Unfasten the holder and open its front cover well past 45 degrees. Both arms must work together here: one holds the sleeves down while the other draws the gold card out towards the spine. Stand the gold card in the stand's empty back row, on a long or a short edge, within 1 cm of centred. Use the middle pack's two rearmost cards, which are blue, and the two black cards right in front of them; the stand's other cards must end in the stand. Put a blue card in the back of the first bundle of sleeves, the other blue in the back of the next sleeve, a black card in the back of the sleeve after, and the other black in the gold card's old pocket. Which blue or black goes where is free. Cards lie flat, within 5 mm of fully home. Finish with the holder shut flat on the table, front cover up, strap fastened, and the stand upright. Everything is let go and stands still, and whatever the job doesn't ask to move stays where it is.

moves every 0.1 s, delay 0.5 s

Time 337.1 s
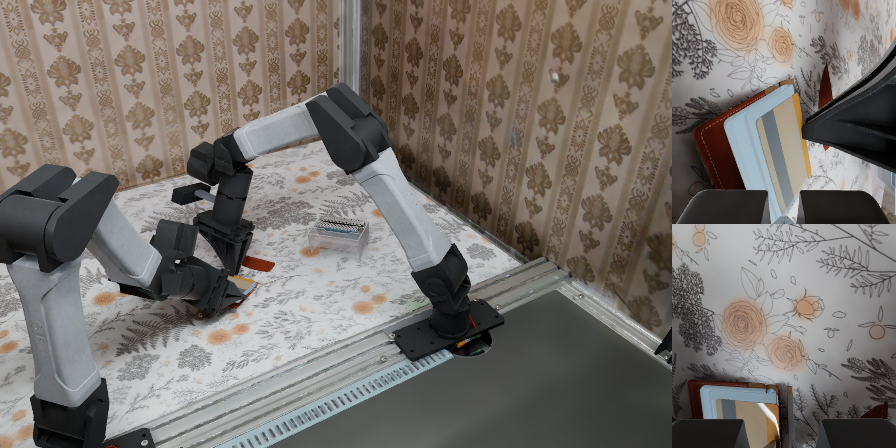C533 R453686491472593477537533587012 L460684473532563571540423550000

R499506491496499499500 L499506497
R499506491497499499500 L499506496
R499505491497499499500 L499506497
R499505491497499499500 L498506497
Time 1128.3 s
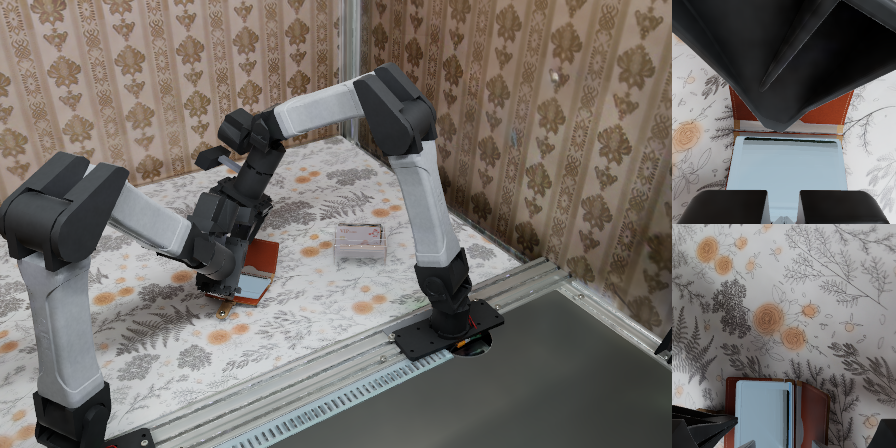C533 R458671495451586485524530592045 L455687475516573566597500477000

R503502497 L501504496
R504504498 L501504496
R504504498 L501504496
R503504498 L501504496
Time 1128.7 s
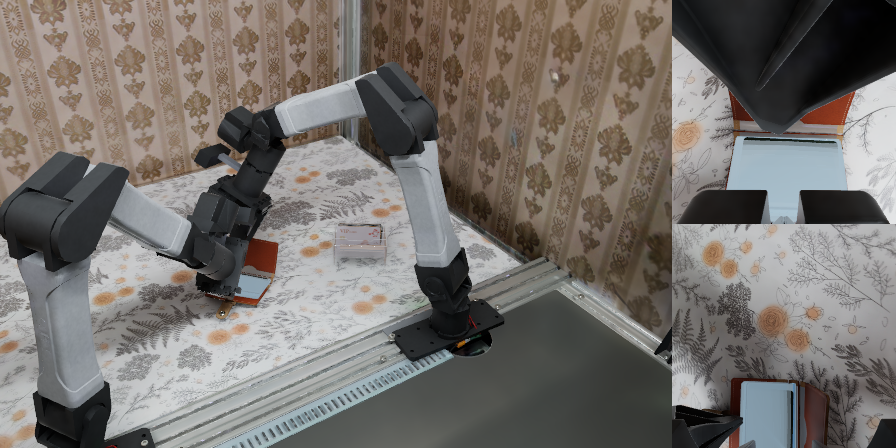C533 R458670494450585484524531592045 L455687475516573566597500477000

R503503499 L501504496
R501501500 L501504496
L501504496
L501504496
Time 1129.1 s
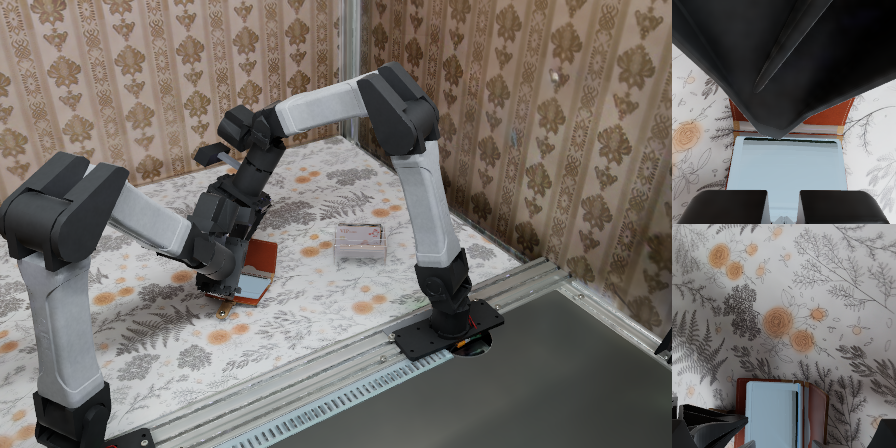C533 R458669493449585484523532592045 L455687475516573566597500477000

L501504496
L502502497
L502500497500501500500
L502497498
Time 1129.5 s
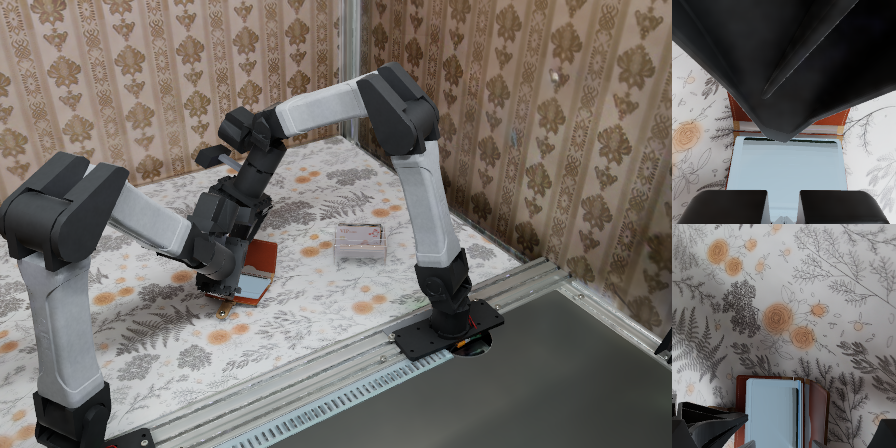C533 R458670493450585483524532592045 L455687475516573566597500477000

L502495498501501499500
L502493499
L503491499502501499500
L502488497
L501485495501501499500
L500482492
L499479491500501499500
L500476491501501499500
L501475491501501499500
L501475490503501498536
L501476489505501497536
L501478487506501497525
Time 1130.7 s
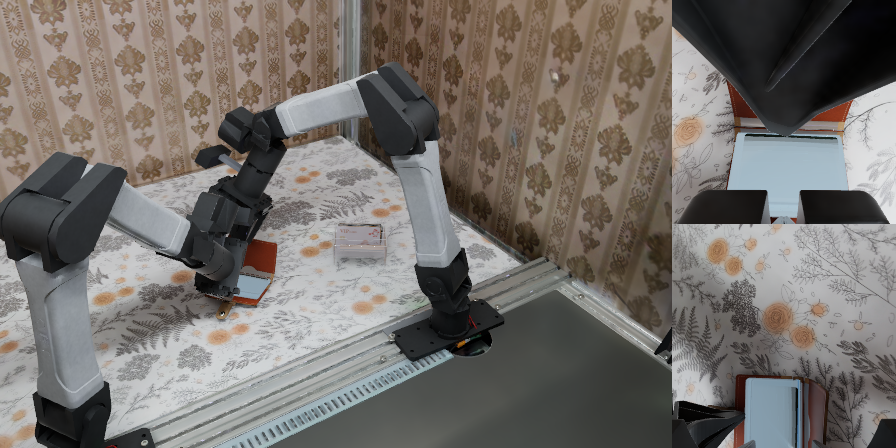C533 R459670493450585483524532592045 L454686473515575565597500477000

L501480488506501497500
L502480492507501497500
L502479498507500497500
L503478500507500497500
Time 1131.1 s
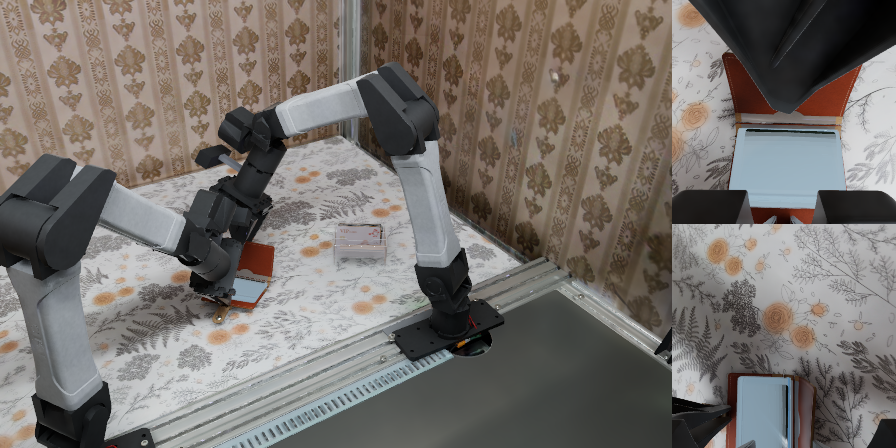C533 R459670493450585483524532592045 L453685469514577562597501476022

L503478500507500497500
L502479498507500497500
L502479497507500497500
L502479499507500497500
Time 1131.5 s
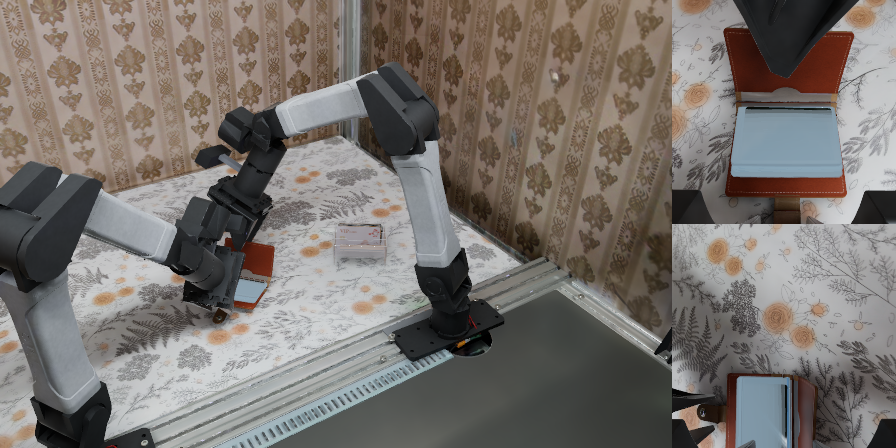C533 R459670493450585483524532592045 L452685464515577562597501476036

L504479502507500497500
L504480504507500498500
L504481505507500498500
L504481505507500497500
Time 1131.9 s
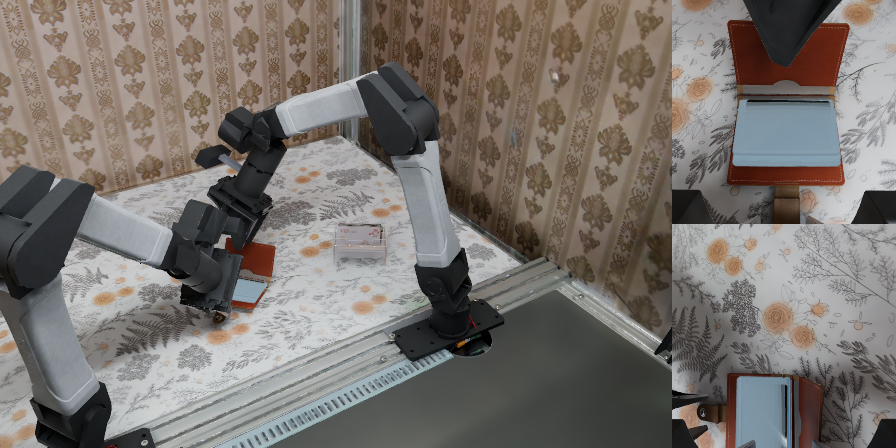C533 R459670493450585483524532592045 L451684461515577562597500476036

L504480506507500497500
L504480506506500497500
L504483506505500498500
L503489504503500499500
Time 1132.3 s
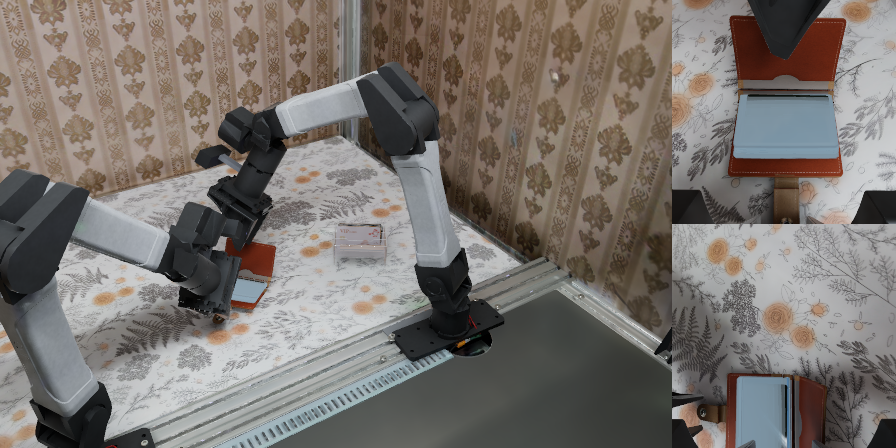C533 R459670493450585483524532592045 L451684460515576563597501476036

L502493503
L501494503
L501495503
L501496503
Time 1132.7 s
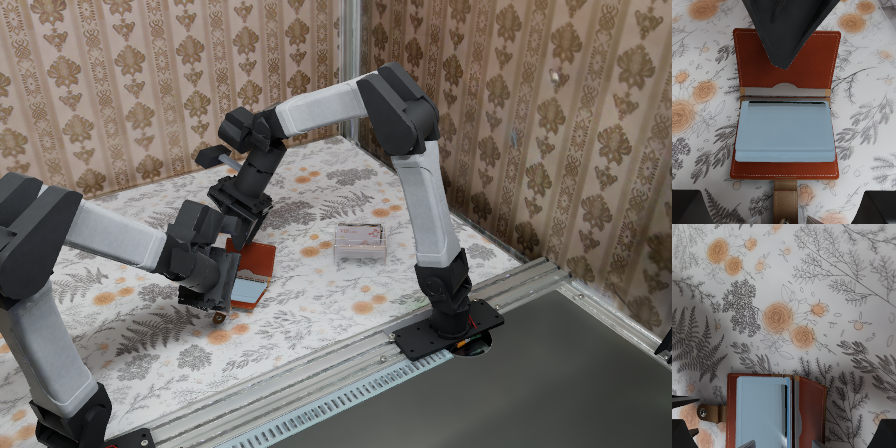C533 R459670493450585483524532592045 L451681460516574565597500476036

L501497503
L501497503
L501498502
hold
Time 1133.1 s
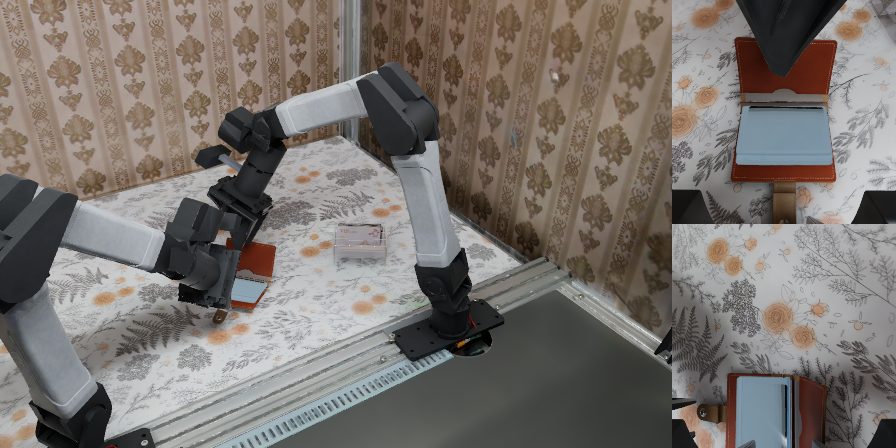C533 R459670493450585483524532592045 L452680461517573567597500476036

hold
hold
hold
L499503498
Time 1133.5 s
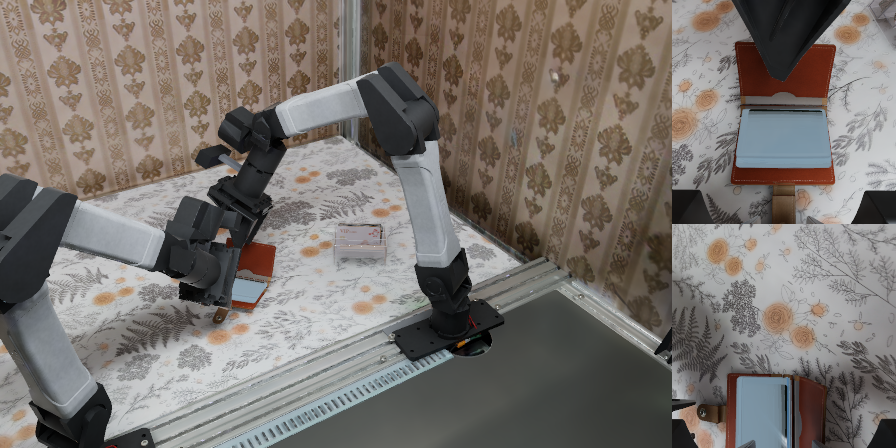C533 R458670493450585483524532592045 L452679461517572567597500476036

L499506497
L498509495
L497511493
L496515490
L494519487498501501500
L494519487
L495518488497501501500
L496517490497501501500
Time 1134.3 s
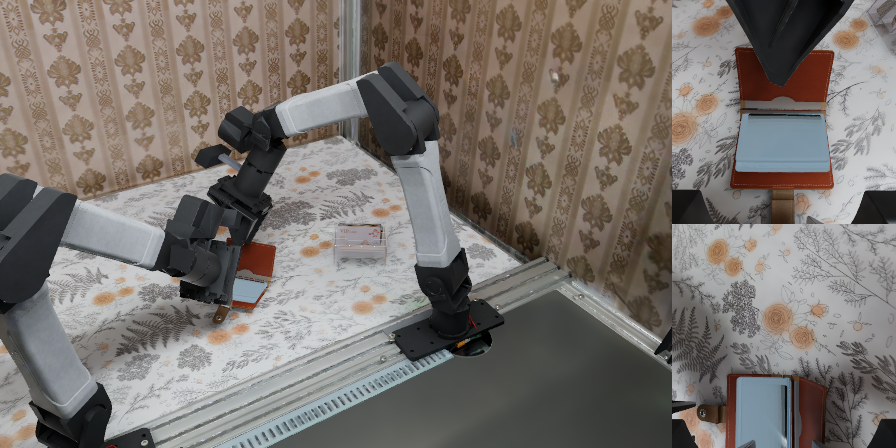C533 R458670493450585483524532592045 L452679462517571568597500476036

L496517491497501501500
L496519490497501502500
L495521489496501502500
L495522488495501502500
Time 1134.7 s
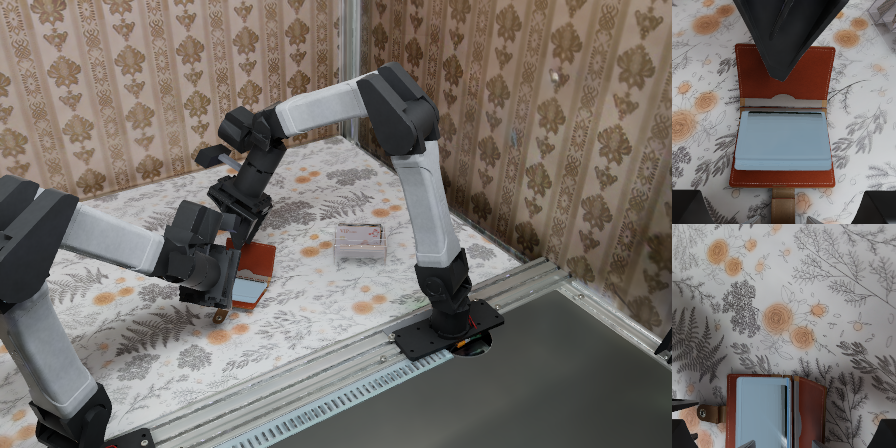C533 R458670493450585483524532592045 L452680462518570569597500476036

L495524488495501502500
L495523488495501502500
L495522487495501502500
L495520488495501502500
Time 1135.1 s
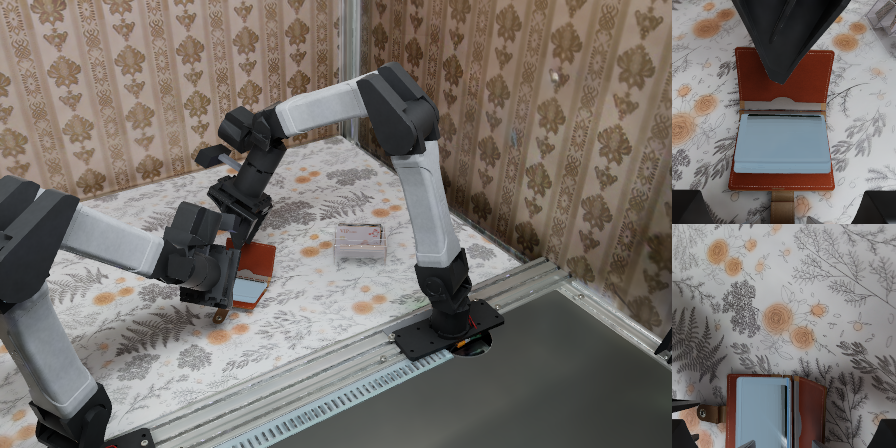C533 R458670493450585483524532592045 L452680462518569570597499476036

L495520488495501502500
L495520488495501502500
L495520488495501502500
L496516490495501502500
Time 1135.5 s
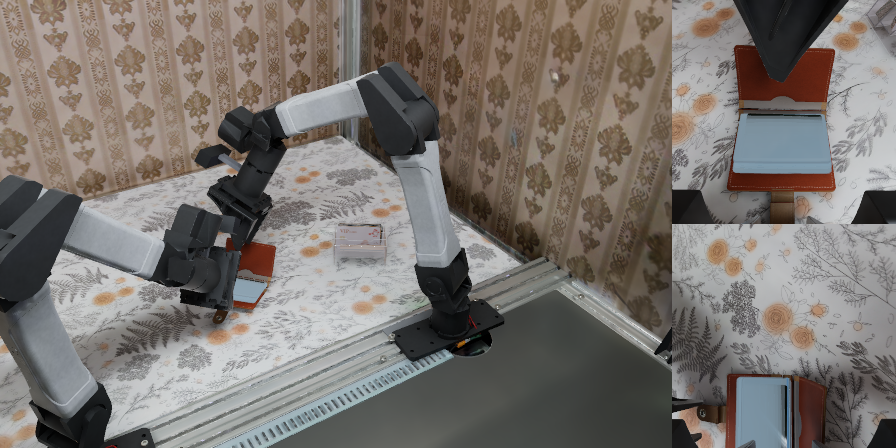C533 R458670493450585483524532592045 L452681462518569570597499476036

L498508495497501501500
L500502498
hold
hold
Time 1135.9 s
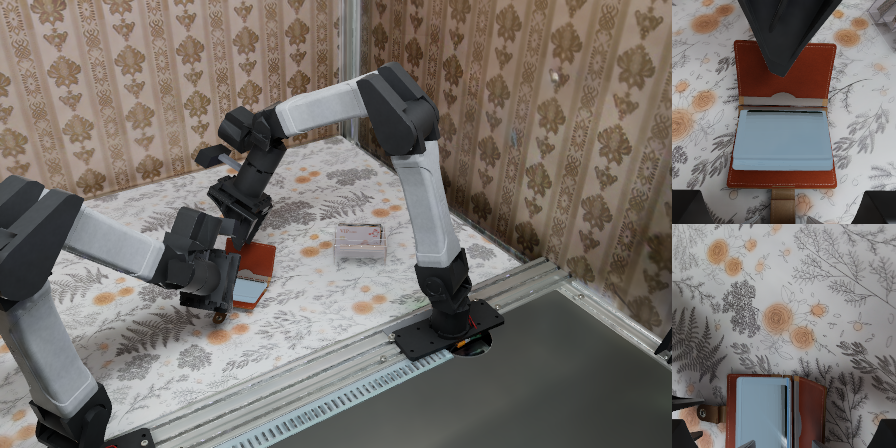C533 R458670493450585483524532592045 L452683461518570570597499476036

hold
L500502499
L500502499
L500503499
L500502500
L500501500500500500495
L501500501501500500495
L501500501501500500489
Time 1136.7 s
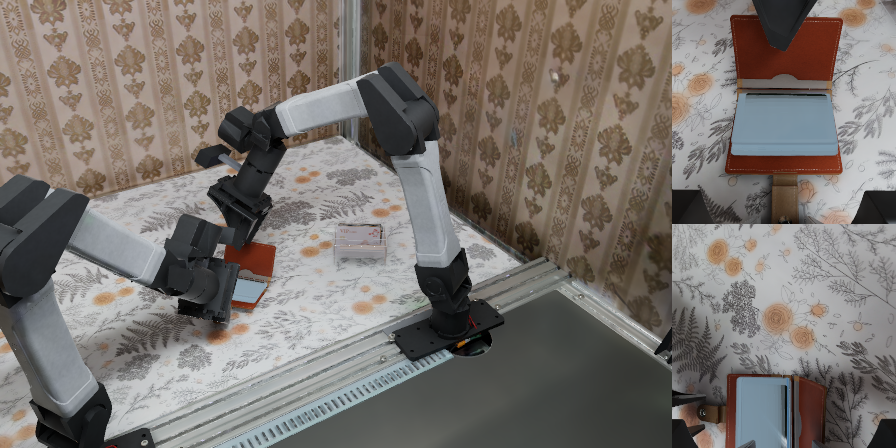C533 R458670493450585483524532592045 L451686459517572567597500475036

L501500501501500500489
L501500501501500500489
L501500501500500500490
L501500501500500500495
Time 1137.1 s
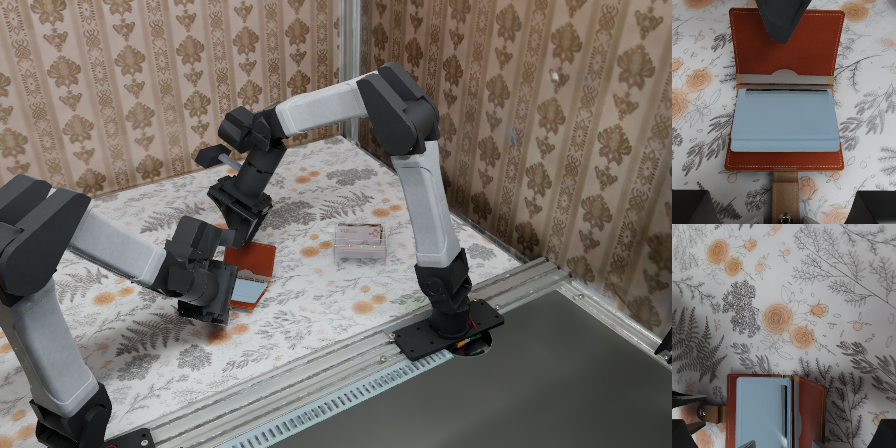C533 R458670493450585483524532592045 L451687459517573567597500475031

L501499500500500500491
L501499500500500500495
L501499500500500500495
L501499500500500500495
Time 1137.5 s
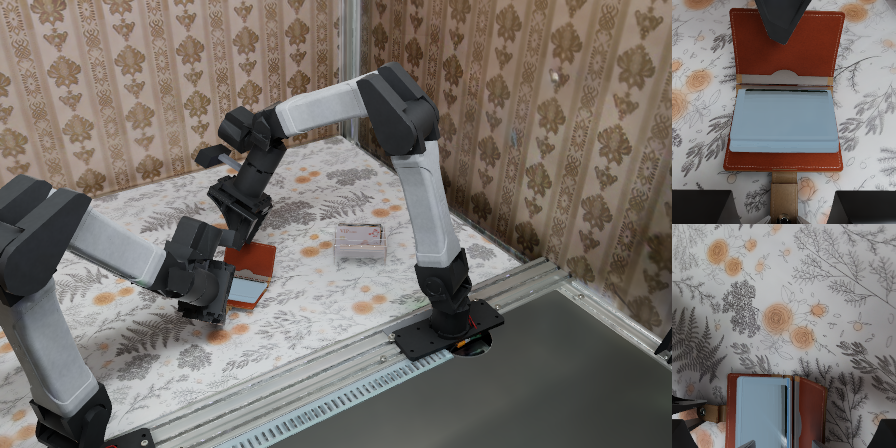C533 R458670493450585483524532592045 L451687459517572567597500475019

L501499500500500500505
hold
hold
R499500496
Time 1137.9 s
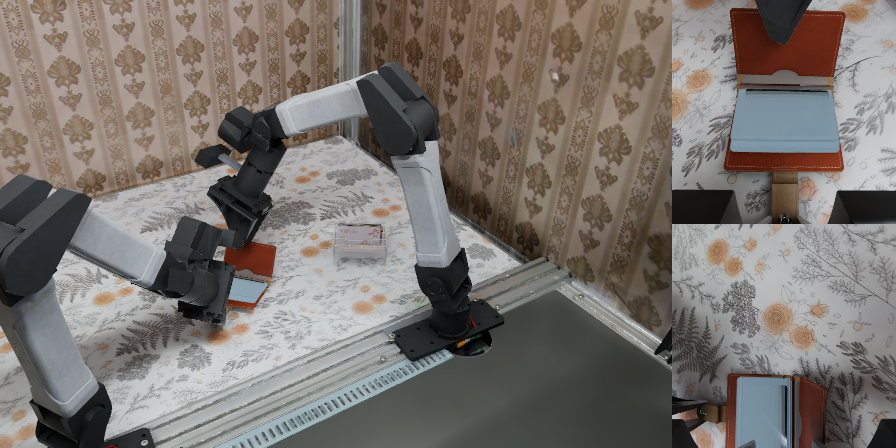C533 R458670493450585483524532592045 L451687459517572567597500475018

R498499492499500500500
R498498488
R497497486498501500500
R497498485496502501495
R498498485494502502495
R498499484492501502495
R499501481490500503500
R499503479490500503495
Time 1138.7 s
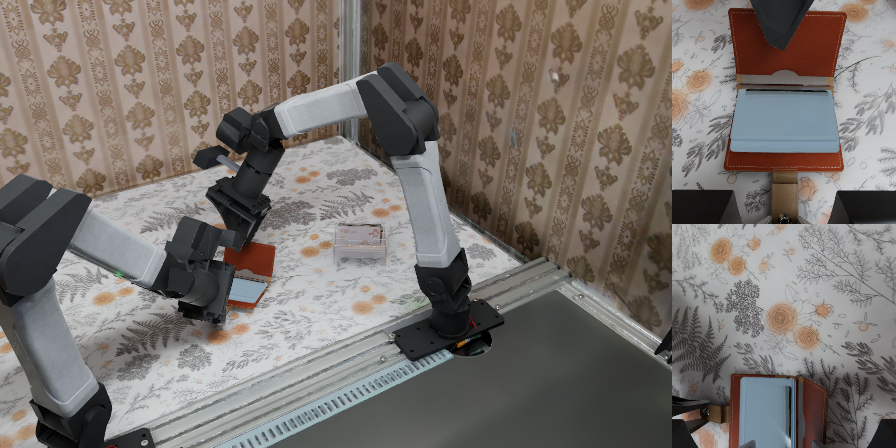C533 R458670491450585483523532592045 L451687459517572567597500475018

R500506477490500502495
R501508475489499501495
R501507476490499501500
R502506481491499501500
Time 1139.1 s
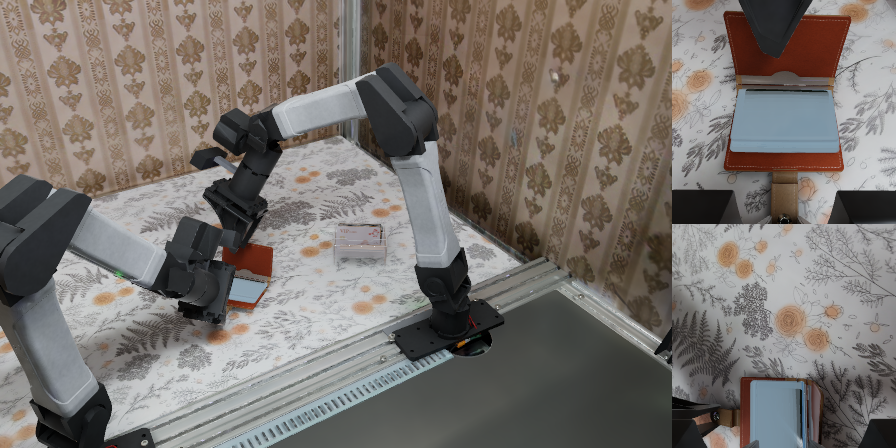C533 R456669489449584481525536590037 L451687459517572567597500475018

R503508482492499500500
R503510483492499500500
R503511484492500500500
R504512484491500500500
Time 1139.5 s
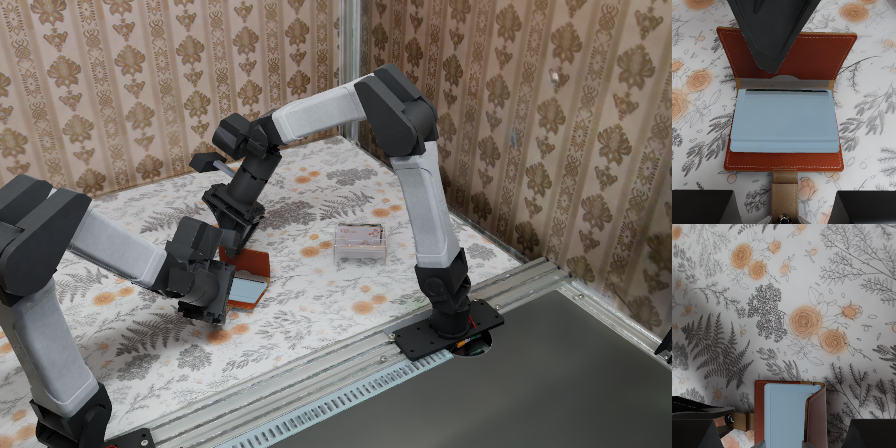C533 R455670485447581476524542588029 L451687459517572567597500476018

R504514483491499500500
R505513484491499499500
R506512486492499498500
R506511487493499498500
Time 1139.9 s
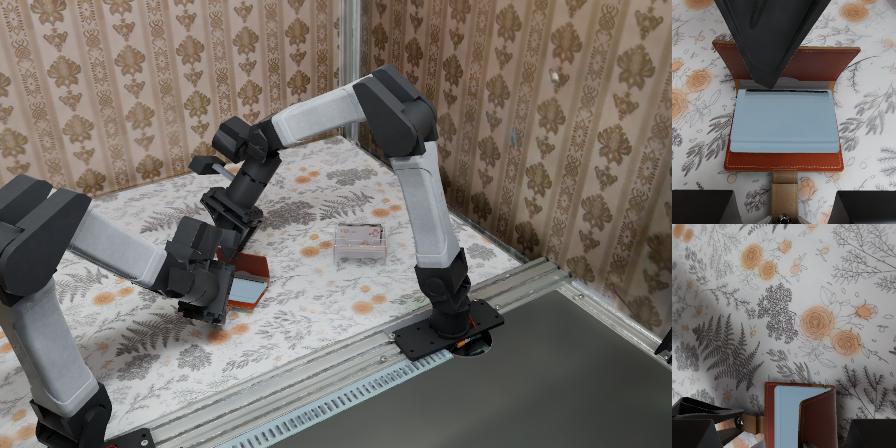C533 R454670483445579472523546586029 L451687459517572567597500476018

R506510489495499498500
R506510490495499498500
R506510491495500498500
R505508492496500498500
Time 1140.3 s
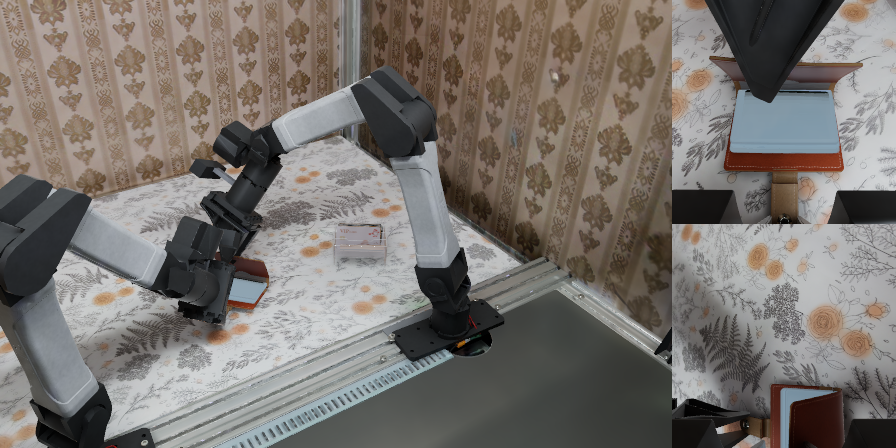C533 R453672481444577469522550584029 L451687459517572567597500476018

R503505495
R500501497
hold
hold
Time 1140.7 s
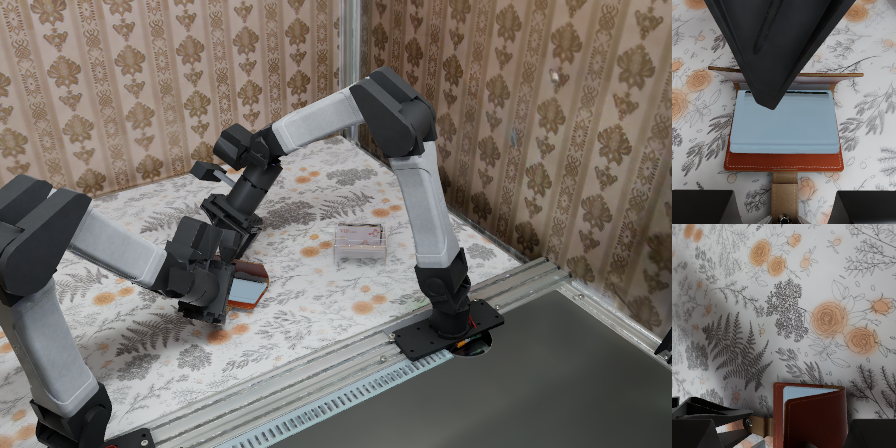C533 R454673480444576467522552583029 L451687459517572567597500476018

hold
hold
R501503503
R501505504499500501500
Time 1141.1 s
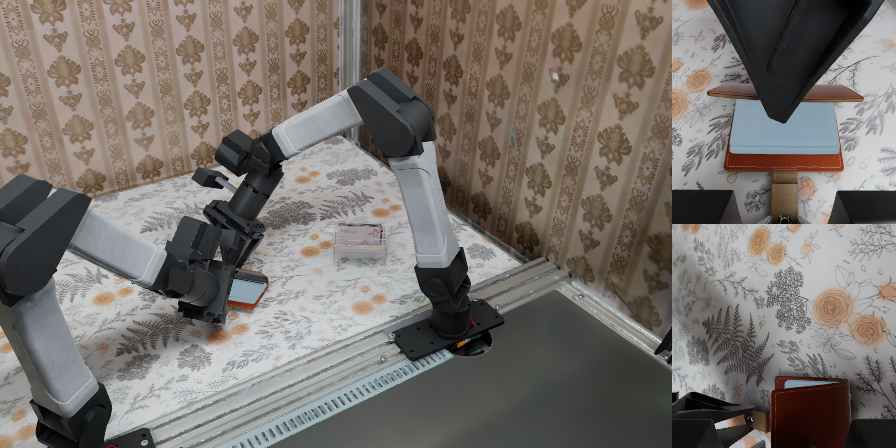C533 R455674478445576465523554581029 L451687459517572567597500476018

R502508505497500501500
R503509505497499500500
R503508507497500500495
R503507510499500501495
R503505512500500501495
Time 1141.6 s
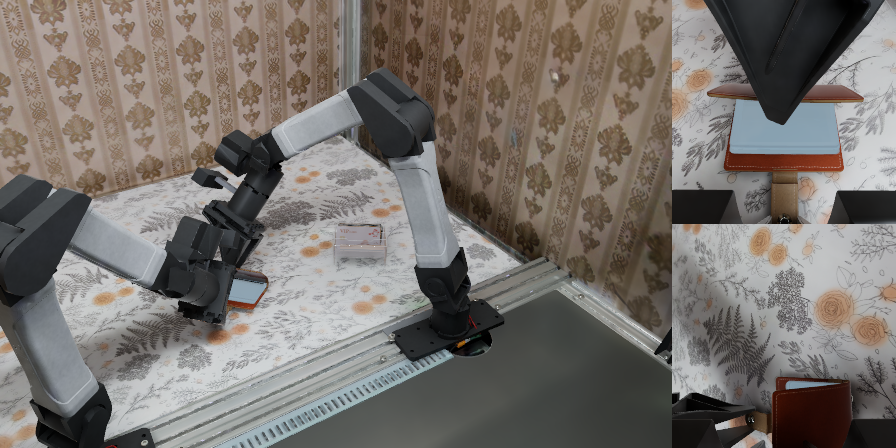C533 R454674478445576465522554581029 L451687459517572567597500476018

R503505511500500501495
R503506511500500501495
R503506511500500501495
R503506512500500501495
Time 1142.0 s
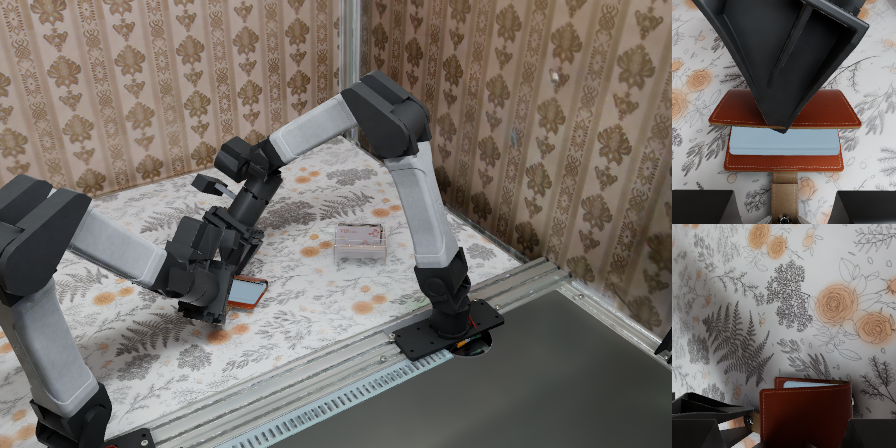C533 R454677477446575461522557579027 L451687459517572567597500476018

R503507512500500501495
R503506510501500501495
R503505509501500501495
R504505507
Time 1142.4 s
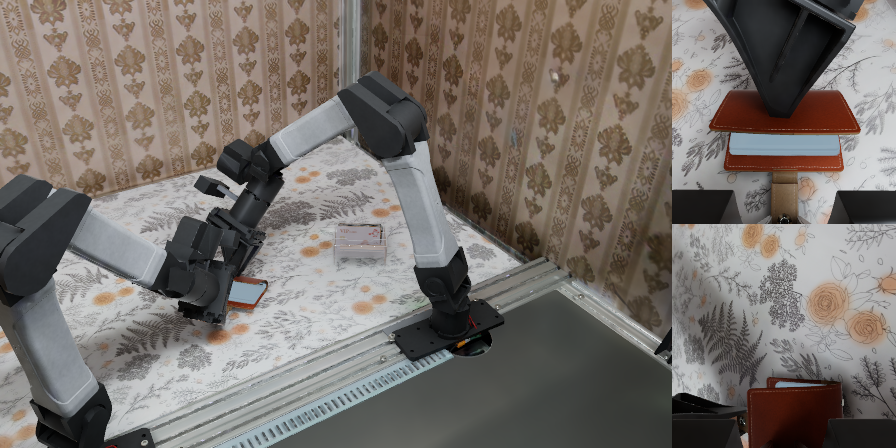C533 R455679479446574460522558578015 L451687459517572567597500476018

R504506507
R504506507
R504507507
R505507507
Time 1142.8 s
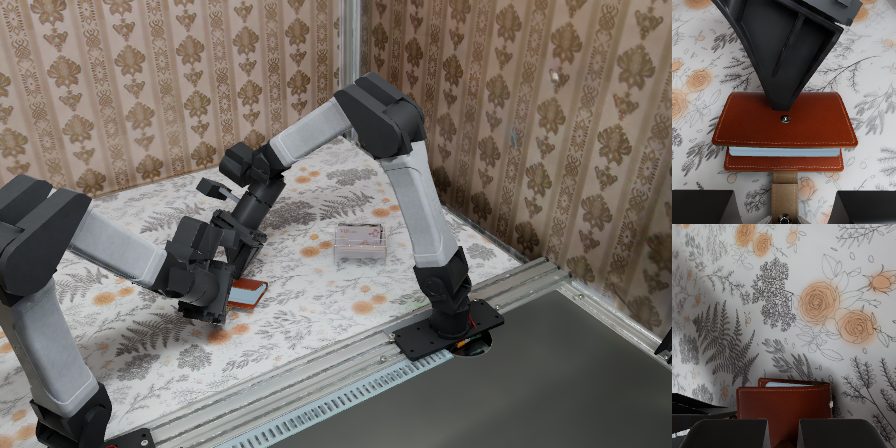C533 R455681480446574460522559578000 L451687459517572567597500476018

R505507507
R505505508
R503503508
R503502508
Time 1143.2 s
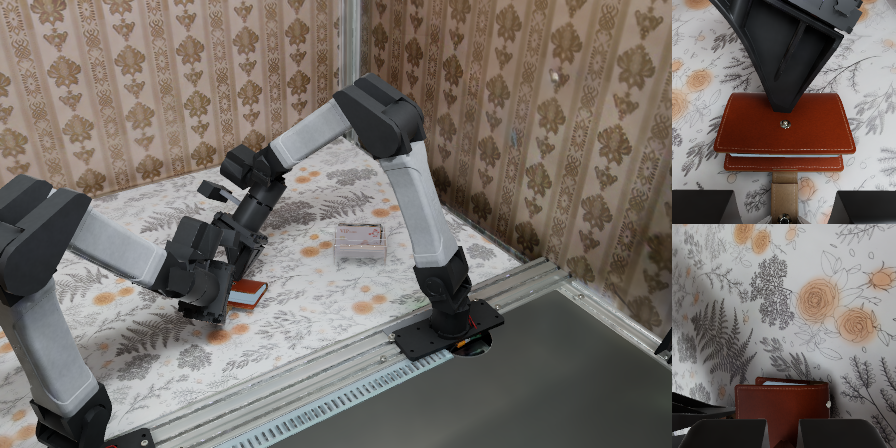C533 R455682480445573459521559578000 L451687459517572567597500476018

R503502508
R503502508
R502502507
R502502504
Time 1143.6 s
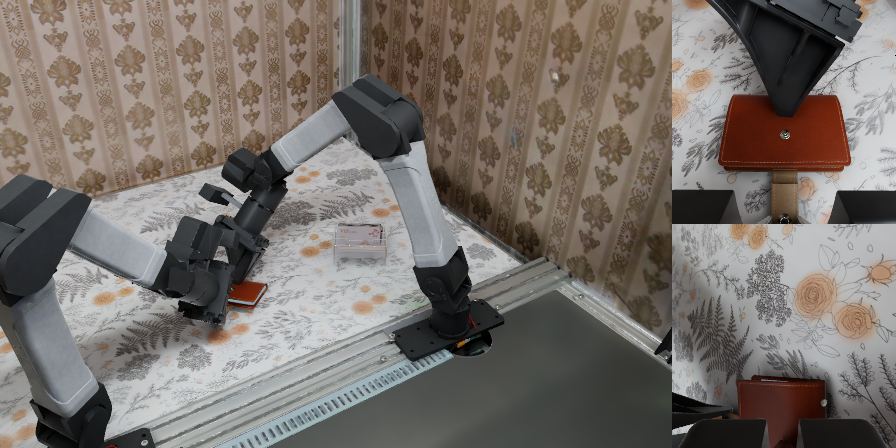C533 R456683479445573459521559578000 L451687459517572567597500476018

R501501502
hold
hold
hold
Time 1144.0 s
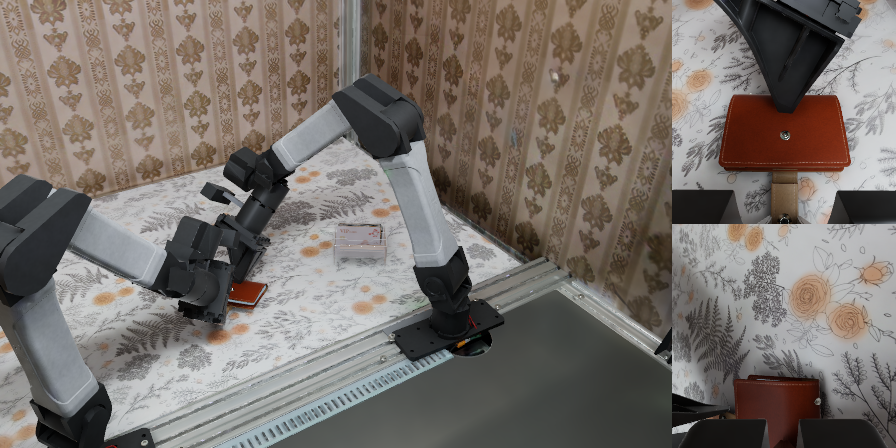C533 R456683481445573460521559578000 L451687459517572567597500476018

L500498501500500500509
L500495502
L501492503
L501491503
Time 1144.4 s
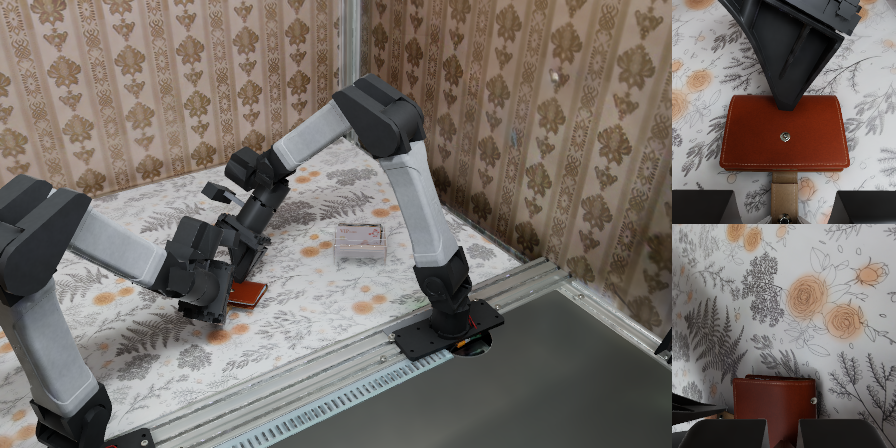C533 R457684481445573460521559578000 L451687459517572567597500476018

L501489505
L501487507
L502485508501500499500
L502483510
L504482512502500499500
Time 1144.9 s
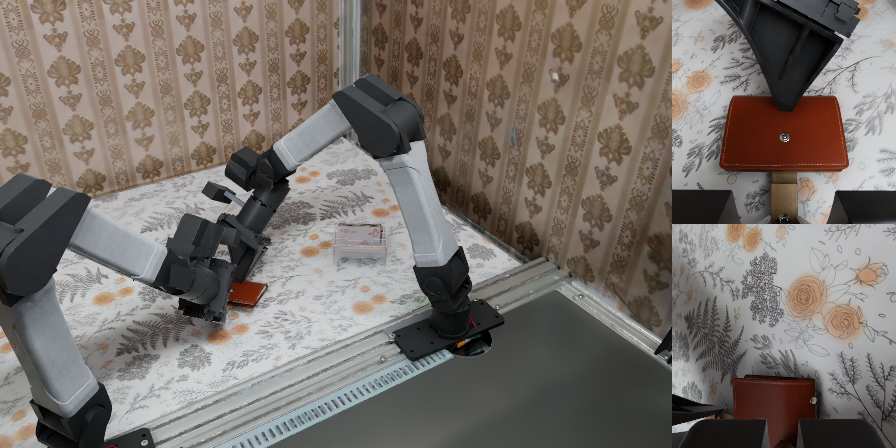C533 R457684481445573460521559578000 L451686459516573566597500475019

L505482514
L505482516503500498500
L506482517503500497500
L506483519502500497500
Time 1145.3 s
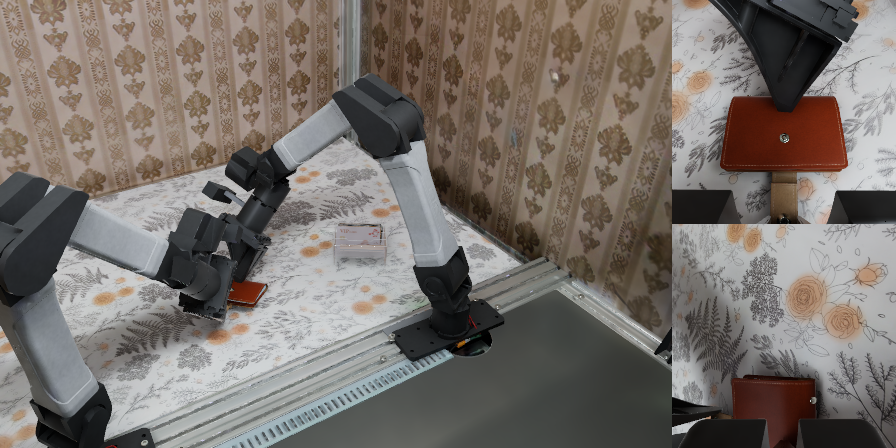C533 R457684481445573460521559578000 L451685459515575564597501475019

L505489517
L503496513497500500500
L502499511496500500500
L503500512497500500500
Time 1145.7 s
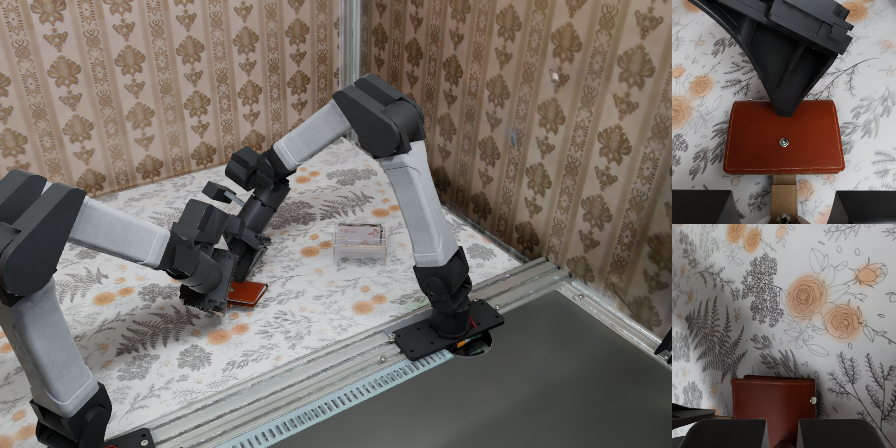C533 R457684482445573460521559578000 L452682460515576563597502475019

L503501512497500499500
L503502512497500499500
L503503512497500499500
L502503509
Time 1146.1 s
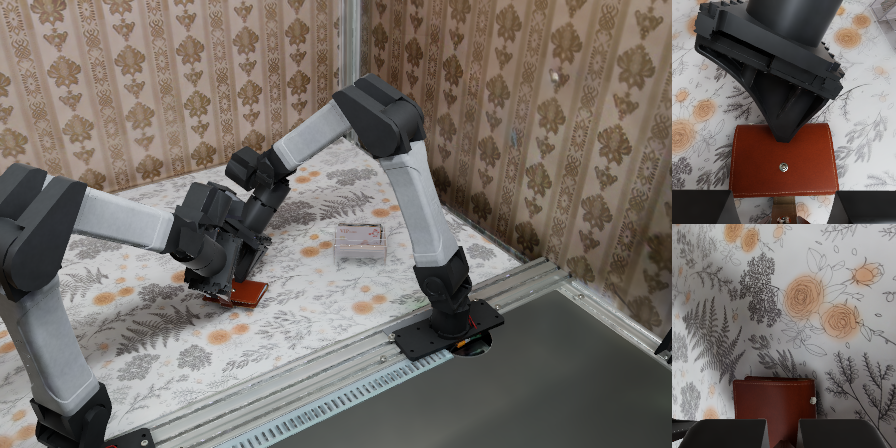C533 R457684482445573460521559578000 L453677465515576563597501475019

L502504508497500500500
L502505508497500500500
L502506510497500500500
L502506510497500499500
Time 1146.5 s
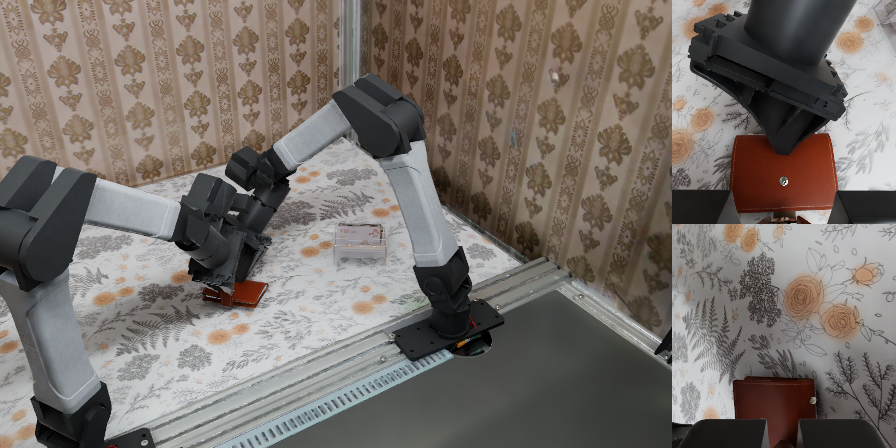C533 R457684482445573460521559578000 L454677468515578561597501475019

L502505508
L501505506
L501504505
L501504504
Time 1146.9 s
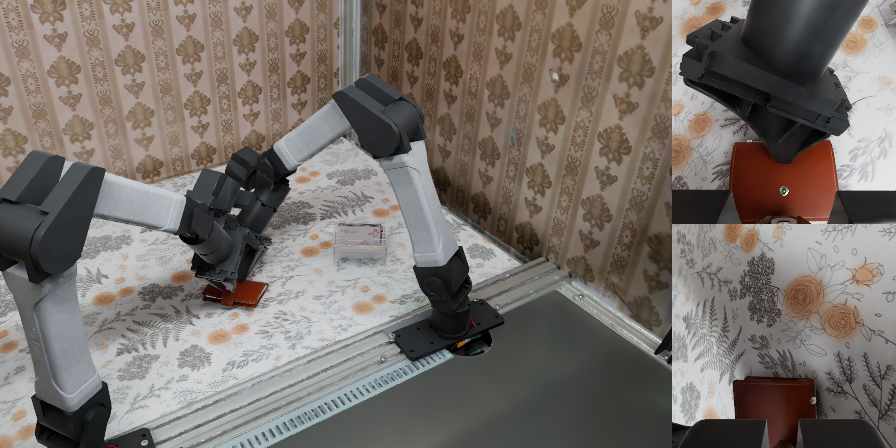C533 R457684482445573460521559578000 L454677470514580559597501475019

L501504504
L501504504
L501503503
L500503502
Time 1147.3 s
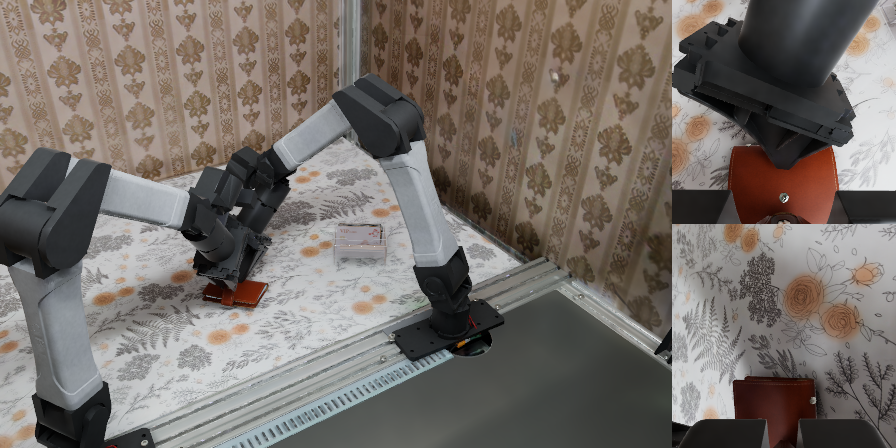C533 R457684482445573460521559578000 L455678472514581557597501475019

L500502501
hold
hold
hold
hold
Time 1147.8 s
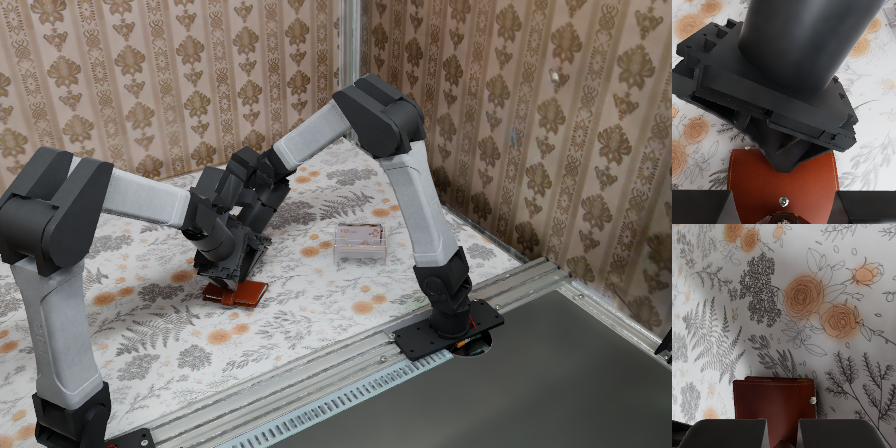C533 R457684482445573460521559578000 L455678472515581557597500475019

L500502500
L500504501
L500505501
L500506500
L500506500
L500506499
L499505498
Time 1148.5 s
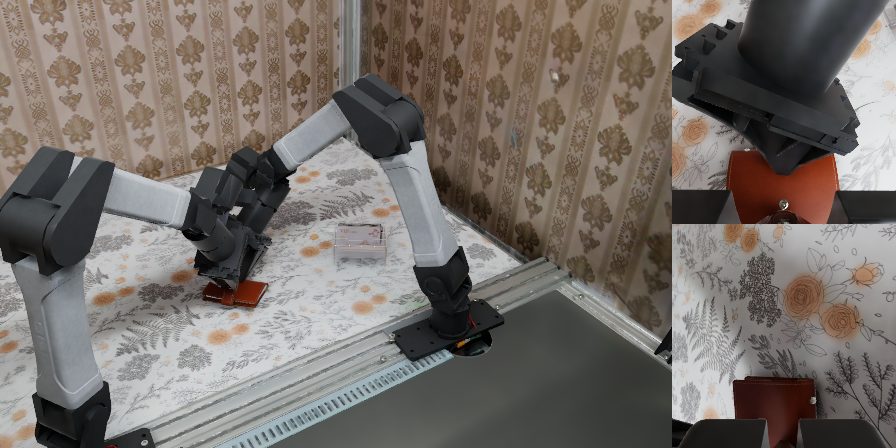C533 R457684482445573460521559578000 L455679473515581557597500475019

L499503497
L499502496
L499502496
L499501496
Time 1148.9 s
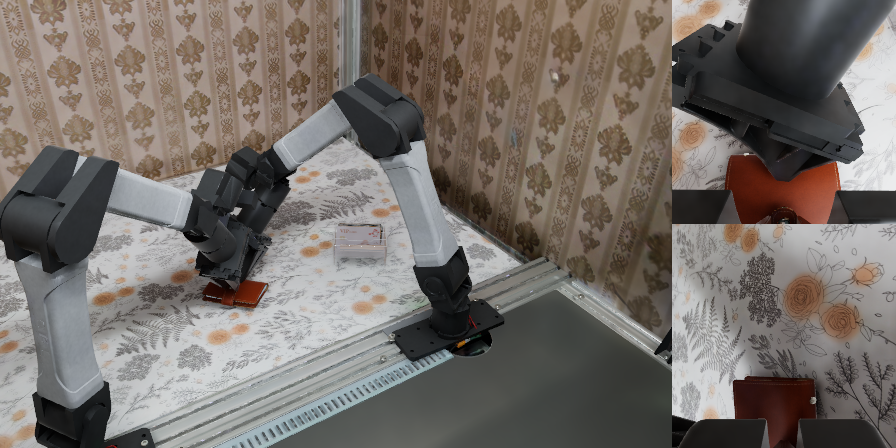C533 R457684482445573460521559578000 L455680474515580557597500475019

L499501496
L499501496
L499501496
L499501496
L499501497
L498501497
L498501497
L499501497
L499503496
L499504496
L498505496
L498506495
L498508494
L498508494
L497508494
L497507494
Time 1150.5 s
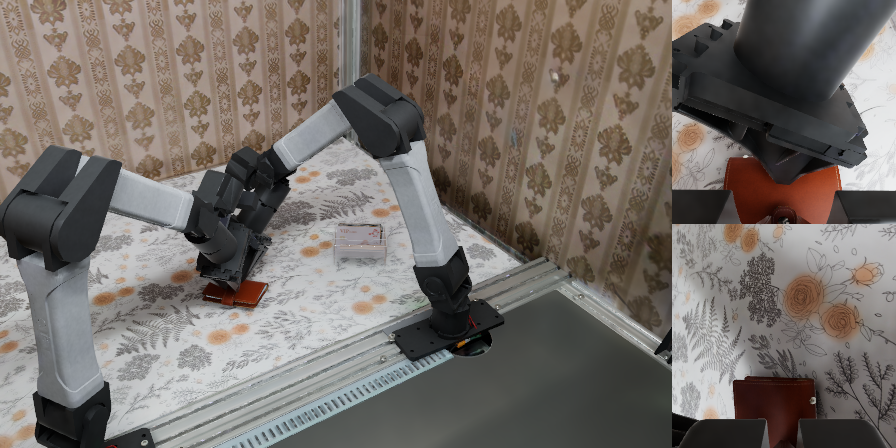C533 R457684482445573460521559578000 L455681475515580558597500475019

L497507494
L497507494
L497507494
L497506494
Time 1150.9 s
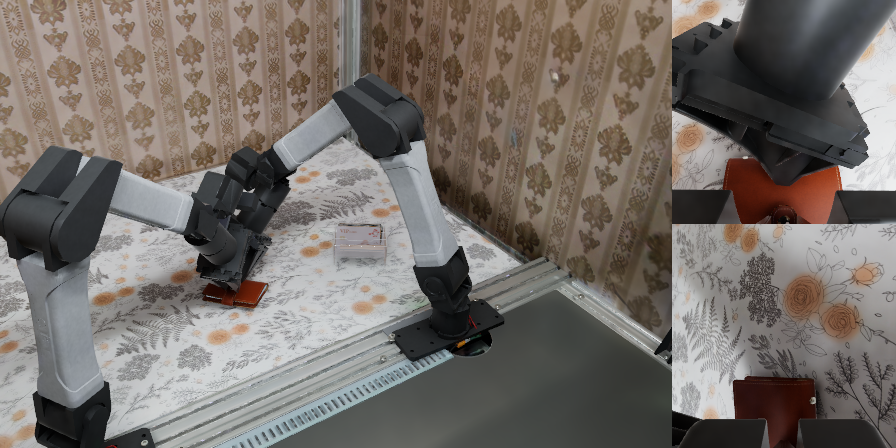C533 R457684482445573460521559578000 L455681475516580558597500475019

L497505495
L497504495
L498504495
L498504496
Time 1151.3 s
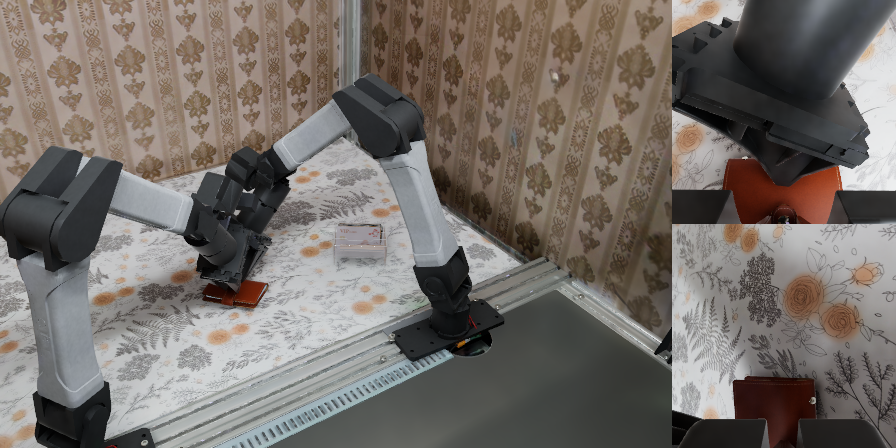C533 R457684482445573460521559578000 L455682475516580559597499475019

L498504497
L498504497
L499503498
L499503498
L499503498
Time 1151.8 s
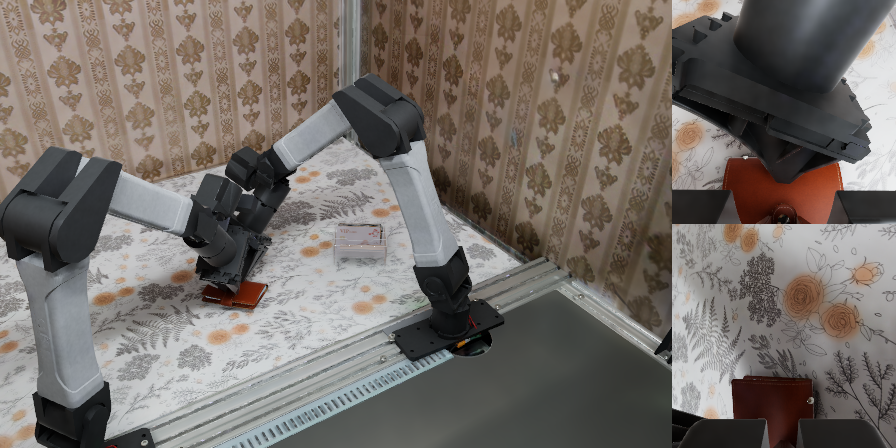C533 R457684482445573460522559578000 L455682474516580558597499475019

L499503498
L499503498
L499503499
L499503499
L499503499
L499503499
L499503499
L499502499
L499502499
L499504499499500501506
L499505499
L499506498
L500507498
L500508498
L500509498
L499511498
L499512497
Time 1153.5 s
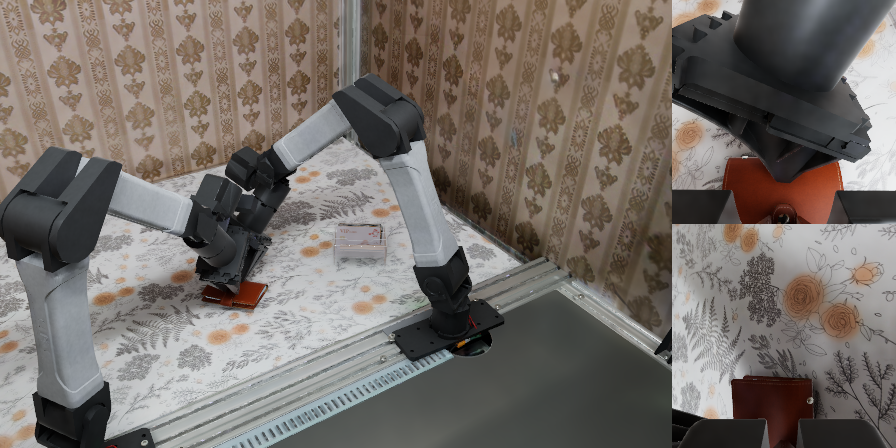C533 R457684482445573460522559578000 L455682474516580558597499475019

L499513496
L499515496
L499514496497500501500
L499514496497500501500
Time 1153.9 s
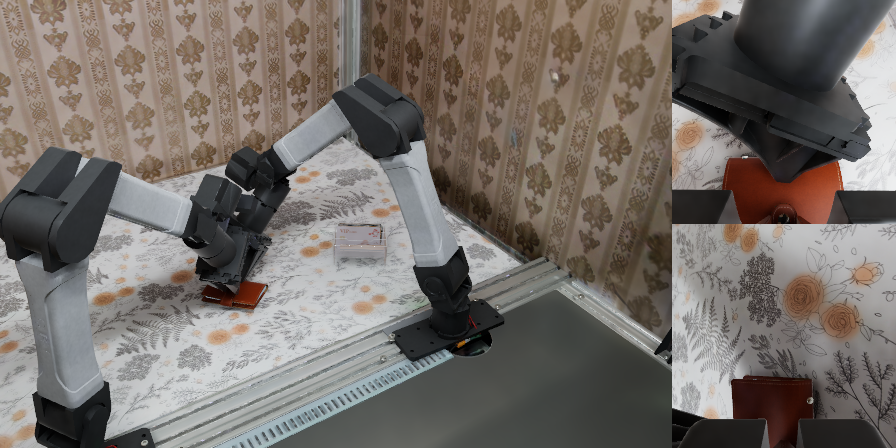C533 R457684482445573460522559578000 L455682474516579559597499475019

L499514496497500501500
L499514496497500501500
L499514496497500502500
L499514496497500502500
